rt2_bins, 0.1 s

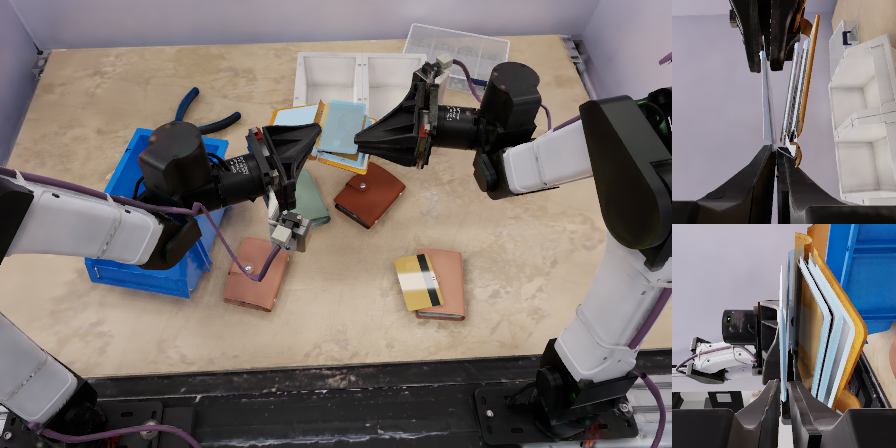R 323 -71 201, 17 98 0, -1 0 -100, 6. L 334 -2 197, 35 -93 -4, -2 4 -100, 0. Camera -119 -15 702, 53 -2 -85, -4 -100 0

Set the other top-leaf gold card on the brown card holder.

0 128 128 128 128 128 128 255 128 128 128 128 128 128 255
